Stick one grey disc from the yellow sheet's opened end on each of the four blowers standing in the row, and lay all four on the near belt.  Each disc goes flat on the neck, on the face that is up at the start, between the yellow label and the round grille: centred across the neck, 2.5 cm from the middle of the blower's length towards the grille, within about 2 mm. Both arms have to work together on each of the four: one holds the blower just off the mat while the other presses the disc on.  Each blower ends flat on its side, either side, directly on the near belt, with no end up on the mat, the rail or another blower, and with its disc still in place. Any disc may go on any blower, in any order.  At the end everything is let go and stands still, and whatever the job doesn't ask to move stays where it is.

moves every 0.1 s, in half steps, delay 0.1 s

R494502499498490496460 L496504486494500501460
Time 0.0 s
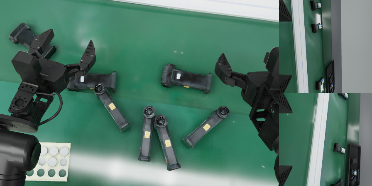C574 R565661323496558581600501504108e573655202 L455663339528525593596499471108e421656195

R487504495495482492460 L493510473488500503460
R475508491490462485460 L485518441477498507460e455478473
R460510486488446479469 L480526416465496508460e448472466
R462512484485434470485e670398541 L476530394457498513465
R454516481482424468493e674360559 L473530384453498513476
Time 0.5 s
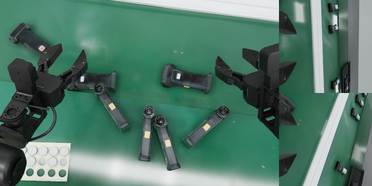C574 R557663320476565572593493537062e591646206 L452670325525547585596497473056e415653190

R464518484482422464500 L469528383453496513488
R460518480480422466500 L469526385455494513500e508512519
R460516482482424466500 L467522389459494513500e431484528
R483506496492458479500 L466516429471496511500
R477506494492454479500 L458528398455496515500e359442532
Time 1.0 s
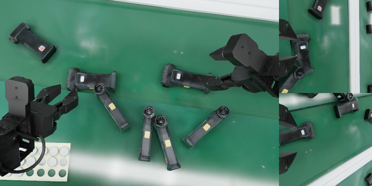C574 R544667314458584536545485588057e617615225 L449678299518575563597496476038e412651191

R458512485485432474500 L449536367441496517500e318398526
R450512485483422470500 L441550332428494520500e303364522
R446512486488422469500 L432562306416492522500e316346525
R444512486495422470500 L431570298412492524500e349350533
R437514479505422475500 L445560335428494522500e401384535
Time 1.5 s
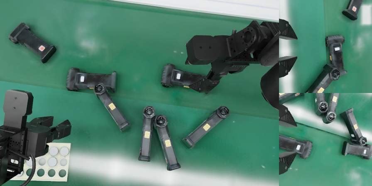C574 R532671309469595500479493598057e611607244 L442685273509595531598497480038e385635195

R433514477516422482500 L470540391455498513500
R428514468523422485500 L487520441477498507500
R426514468529422489500 L492510469488498503500e474458523
R421512463529420491500 L498504486e471454527
R421512463529420489500 L495500494
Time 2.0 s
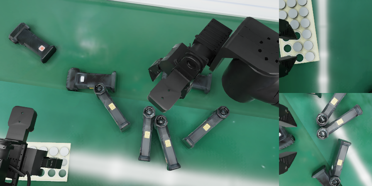C574 R514674302485599503419486557057e601605256 L436692253501600501599499484038e371617201

R419512463529420489500
R419512463529420491500 Le486474522
R422512467529420491500 Le483468526
R424512466529420491500
R430510470527428491500
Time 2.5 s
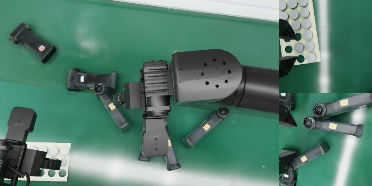C574 R494677293485597520402489482057e588603265 L435692252500600500599500484038e368611204

R439508475523438491500
R456506483517456494500 Le487472526
R473504489511472495500 Le485468528
R487502495504488498500
R496500500
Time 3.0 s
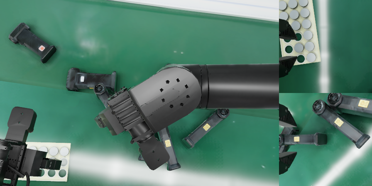C574 R482679287480594528418500443057e577600271 L436692252500600500599500484038e366608206

hold
hold
hold
hold
hold
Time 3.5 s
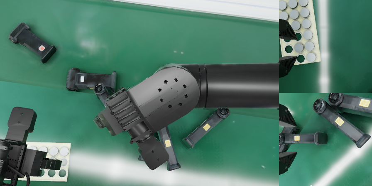C574 R482679287480594528418500442057e576600271 L436692252500600500599500484038e366607207

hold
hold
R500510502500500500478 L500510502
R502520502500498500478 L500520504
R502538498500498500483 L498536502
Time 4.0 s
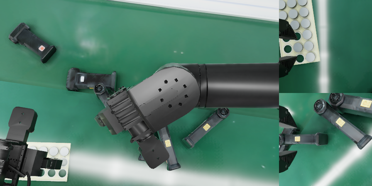C574 R482680288480594528419500442047e576600271 L436693253500600501599500483038e366607208

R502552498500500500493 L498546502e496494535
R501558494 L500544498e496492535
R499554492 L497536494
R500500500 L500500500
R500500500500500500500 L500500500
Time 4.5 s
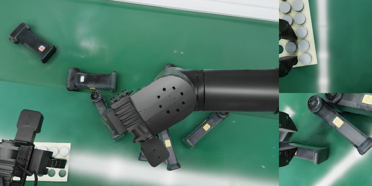C574 R482686289480593529419500442035e576603270 L436701253500600500599500484038e365606214

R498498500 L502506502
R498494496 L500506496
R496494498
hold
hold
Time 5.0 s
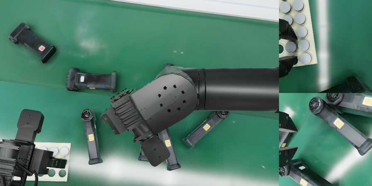C574 R482686289480593529419501442035e576602271 L436702253500600500599500483038e365606214

hold
hold
R498490496500500500508 L498500500
R497482494500502500508 L496500500
R484474480500510500506
R474472463500518500500 L498500498
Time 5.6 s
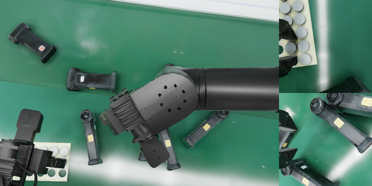C574 R482683289481593530417501444041e575603271 L436702253500600500599500484038e365606214

R452482429496526502500
R442492410496534502500
R437498400494534503500
R441500402494532503500
R456500426496522502500
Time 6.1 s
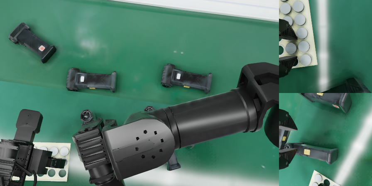C574 R471679273491593534404501471042e564613270 L435702253500600500599500484038e365606213

R470502445496512502500e450500504
R487502477498506500500e475482509
R497500494
hold
hold
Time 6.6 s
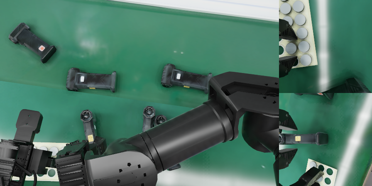C574 R466679264493594533402500479042e555615269 L435702253500600500599500484038e365606213

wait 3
R500510498500500500492 L500502500
R500520498500500500492
R500538496500500500494 L500504498
R502552496e498500500 L500506500
R504556496e496502498 L498506502
R504550502 L498506502
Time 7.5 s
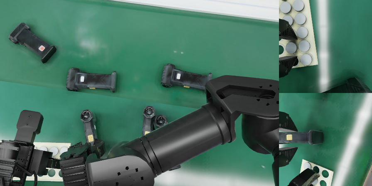C574 R465687264492594533402499479035e555617269 L436702253500600500599500484038e365606213

R502536500 L498506502
R502524496 L498506502
R500510498 L498504502
L498504502
L498504502
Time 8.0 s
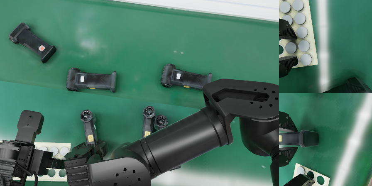C574 R466694264493594534402500479035e554618268 L436703253500600500599500483039e365606214

L498504502
L498504502
L498504502
L498504502
L498504502
R500500500500498500464 L498504502500500500480
R500500500500498500464 L498502502500500500480
R500498502500500500471 L498498500500498500483
R500496502500500500471 L500494500500500500493e500500498
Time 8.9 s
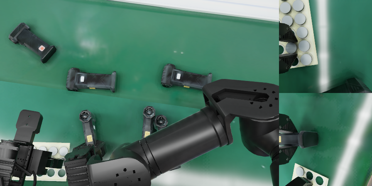C574 R466694264492594533402500478029e555618268 L435702253500600500599500483026e365606213

R509490507500504500471 L500494500500500500494
R515482512500508500490 L500494502500500500494
R540480530500524500490 L502488502500500500494
R557482544500540502490 L502480504500500500504
R568488547500546500490 L507464507
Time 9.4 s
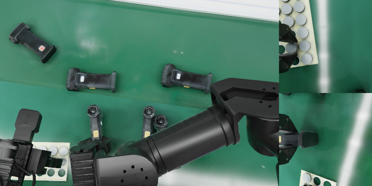C574 R472691268497594534400500491029e558618268 L435700253500600500599500483025e365605214

R567492543500544500490 L510450513
R544494531500530502490 L530448535
R526496519500518500490e509478511 L549450557502504500500
R509496507500508500490e496470517 L565454577
R503494506 L574460586
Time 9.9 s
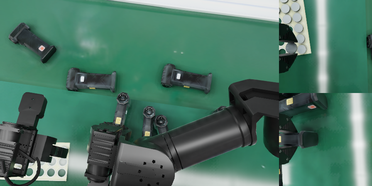C574 R484690276507594533402500521029e565618267 L444688261501600499599498484025e366597230

R498496500 L571464591502506504500
L575464594504506504500
Re493478511 L579464596
Re492474515 L582466589
R500496502 L586476563502502500500
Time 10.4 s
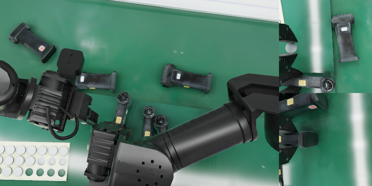C574 R484690277507594533402500521029e564615269 L464678283500600499598500481025e387571270

L589484538
L582496509e563514545
Re493478511 L576504496e555528538
Re493474513 L551508486
R500496504 L528506495
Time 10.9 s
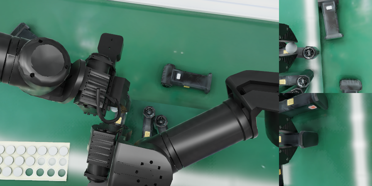C574 R484690276507594533402500520029e564612270 L484676288500600500598500480025e404571283

L510504501
Le496514500
Le492514499
hold
hold
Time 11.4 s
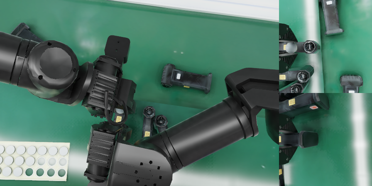C574 R484689277507594534402500520029e563611271 L486677287500600500598500480025e406573284

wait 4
L498502502
L496504504
L494510505
L496516504e488532499
L498516500e486536500
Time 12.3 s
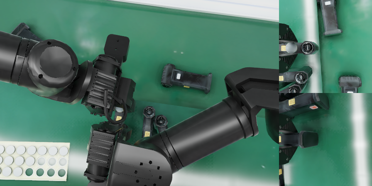C574 R484689277507594534402500520029e563610271 L485678289500600501598500480025e405574284

L502514496
L502506498
hold
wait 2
L502504500
L502506500
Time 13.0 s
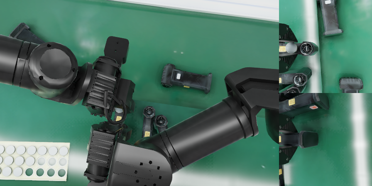C574 R484689277507594534402500520029e563610271 L485680289500600500598500480025e404579284

L502510500
L500514500e496522500
L498512498e494526499
L500508498
hold
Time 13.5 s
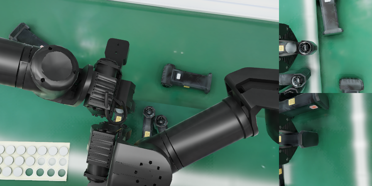C574 R484689277507594534402500520028e563610271 L486683289500600500598500480025e404582284

hold
hold
hold
L500500500500500500514
L498500500500500500513
L498500500500500500510
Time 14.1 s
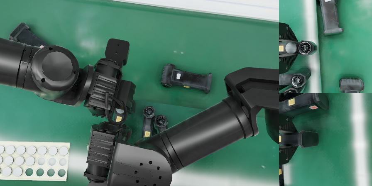C574 R484689276507594533402500520028e563610271 L486683289500600500598500480031e404582284

hold
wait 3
L500494500
L500488500
L486476504
L473466507
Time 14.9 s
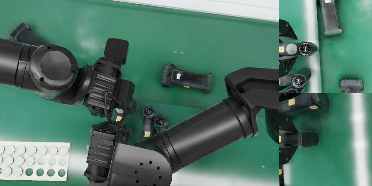C574 R484689276507594533402500520028e563610271 L485682289500600500598500480037e401582283

R499490506500500502490 L437466513e433496457
R499480512500500504490e507472509 L411472516502502500500e412500437
R498468538504500514490e533464508 L404490505500514498500
R499460566507500523490 L408502488500526500500
R505470596508502533490 L420518465500542500500
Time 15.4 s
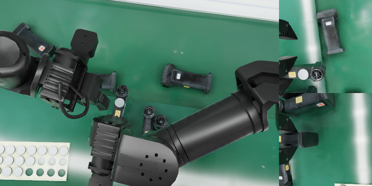C574 R483685282500594535402492520028e568606271 L465676290500600501596500472037e385581271

R501478615511504541490 L435526443500556500500
R510492626511506543490 L440532432498560500500
R508502622509506545490 L444532430498562500500
R512514623509506545490 L444534430498564500500
R510520624509506547490 L445534426498564500500
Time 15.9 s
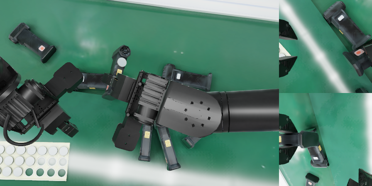C574 R481681312464582544414452518028e588606264 L447684276500600501568501426037e375584259

R511528619507506547490 L450528431498558500500
R509530618509506547490 L456526432498554500500
R509540600506506538490 L470518451498540500500
R505550578503504528490 L484510462498526498500
R499554548502502516490 L492504483500512498500
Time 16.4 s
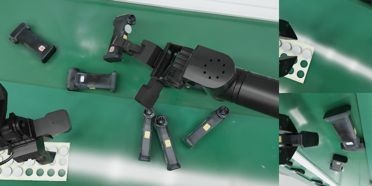C574 R482687341436557552441421514028e589614260 L436691263500600501528501404037e370589250

R502558532501502508490 L500500486
R495546513 Le503492508
R496538502 Le503490508
R494522499
R494514497
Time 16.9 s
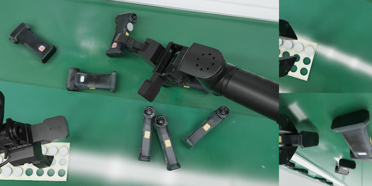C574 R483697348434552553446417514028e580619262 L435692260500600500525500403037e369588247

R494504497
R495502494
R495502494
R495502494
R495502494
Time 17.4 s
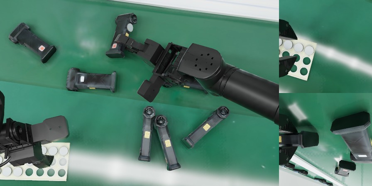C574 R483698348434553553446417514028e579620262 L435691260500600500524500403037e369588247

R496500496
R496500496
R496500498
hold
hold
hold
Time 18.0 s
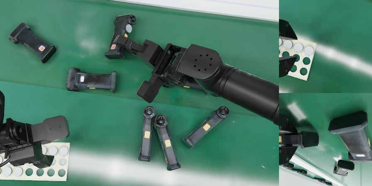C574 R482698347433552553446417514028e579620262 L435691260500600500524500403037e369588247

hold
R502500500500500500524
R502500500500500500524
R502500500500500500521
R502500500500500500509
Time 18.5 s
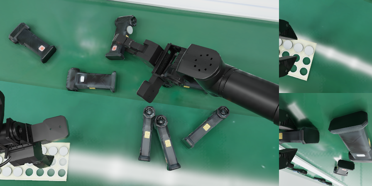C574 R482698347433552553446417514046e579620262 L435691261500600500524500403037e369588247

hold
hold
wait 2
R502500498
R506500497
R520500496
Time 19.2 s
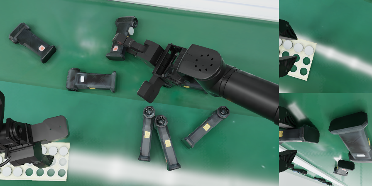C574 R483698347433552553446417514051e580620261 L435691261500600500524500403037e369588247

R531498492
R541496491
R543492489
R541472485499498492500
R538454480498498484500
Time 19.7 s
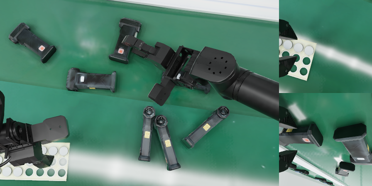C574 R491697344434553552445418515051e588617259 L435691261500600500524500403037e369588247

R530436458498496478500
R523436435497496470500
R514446408496494466500
R508456388494492462500
R507466379492492461500
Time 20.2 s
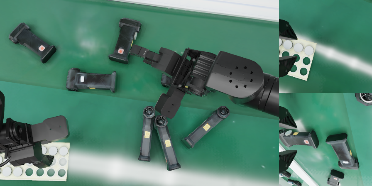C574 R499685328449572548425436516051e601606255 L435691261500600500524500403037e369588247

R505462379494492462500e515484492
R506472377494494462500e502494500
R502476377494494464500
R500490371492492465500
R502498371492492465500
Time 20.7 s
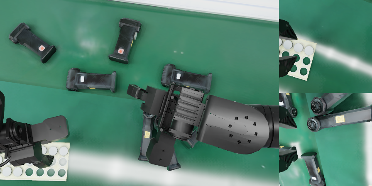C574 R502679297478589540406469516051e602603256 L435691261500600500524500403037e369588247

R502506373492492465500
R500508375492492467500
R499508403493492475500
R497508434494494485500
R499504472499498492500e470492519
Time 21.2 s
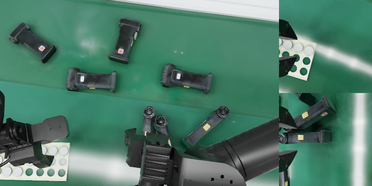C574 R504679270502594535401498512051e589607264 L435691261500600500524500403037e369588247

R498502486e485486514
hold
hold
hold
hold
R500510500500498500484 L500510500
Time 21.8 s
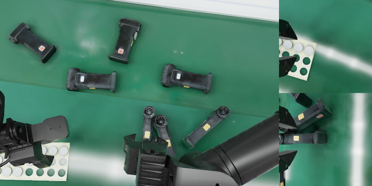C574 R504680267504594534401500511051e585606266 L435691261500600500524500403037e369588248

R500518500500496498484 L498518502
R502536500500496496487e487488511 L496534498
R502550498500496498495e481488512 L498546496
R506550501 L495542492
R506550503 L495534492
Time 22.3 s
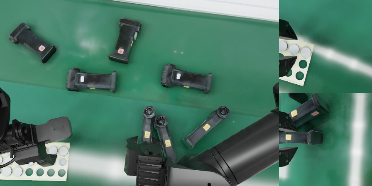C574 R504687267503594535400501508036e583605267 L435698261501600501524501403037e370589250

R502536500 L498520496
R502522498e489496505 L498510496
R500510500e491490507 L500504498
R502504504 L498504498
L498502498
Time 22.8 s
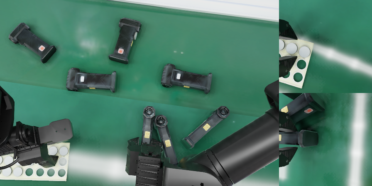C574 R504693267504594534400501508035e581606268 L435702261500600501524501403037e371590251

hold
hold
R500500502500500500464 L500500498498500500482
R500500500500500500464 L500500500498500500482
R500500500500500500472 L500500502500500500486
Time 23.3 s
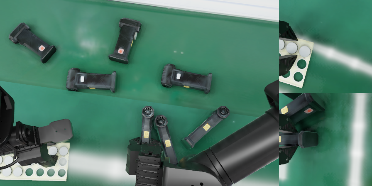C574 R504694267504594534400501508028e581606268 L435702261500600500524500403029e371590251

R500500500500500500472 L500500500500500500494
R500500502500500500472 L500500500500500500494
L500500500500500500494
R500498500 L500498502500500500504
hold
R491490505 L502488504
R483482510500502500490 L503478506
R451480526500508502490e452492519 L507462509502498500500
R428482536500512502490e428498524 L511450511502494500500
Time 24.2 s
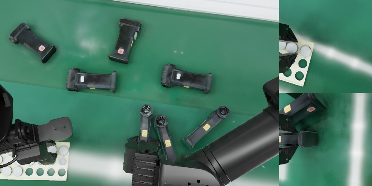C574 R502692268505594533401502510028e578605269 L435699261500600499525499403025e371589252

R414482544502512504490 L527450529502480500500
R418488539502514504490 L541454544502466500500
R442494523500510502490 L554462564504452500500
R467496510 L560468570504442500500
R488498503 L562472572502440502500
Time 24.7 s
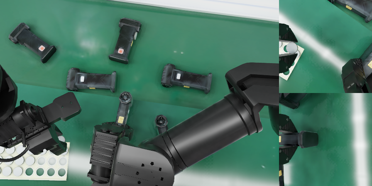C574 R485689276507594534402500520028e563606272 L445687269501600499553499415025e375584259

R494498499 L562472566500440502500e537472546
R498500496 L562472566502440502500
L561474564502440502500
L565474557502444500500
L566476551502448500500
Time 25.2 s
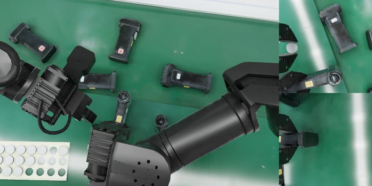C574 R484689277507594533402500520028e562607272 L462680285500600500590500457025e385579270

L574484530500464500500
L580492511500480500500
L574500496500492500500
L567504488
L543506489
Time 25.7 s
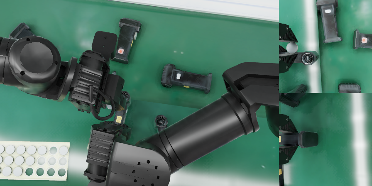C574 R484689277507594533402500520028e562607272 L481677290500600500598500480025e398578281

Re496492502 L523506493
Re496492502 L508504499e502516502
Le496514500
hold
hold
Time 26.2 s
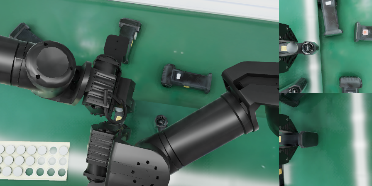C574 R484689276507594533402500520028e561606273 L486678288500600500598500480025e403580284

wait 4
L500504500
L500510500
L500516498
L500520498
L500518498e496526498
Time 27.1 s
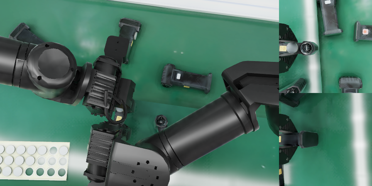C574 R484689277507594533402500520028e561606273 L486680289500600500598500480025e403581284

L500514498e494528497
L500510498
L498506500
hold
hold
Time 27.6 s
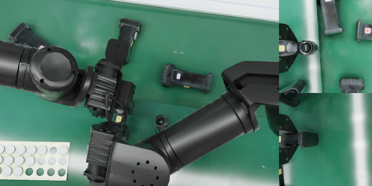C574 R484689276507594533402500520028e561606273 L486683288500600500598500480025e402585284

hold
hold
hold
L500502500
hold
L500504500
hold
Le496510498
Le496510498
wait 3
L498500500500500500514
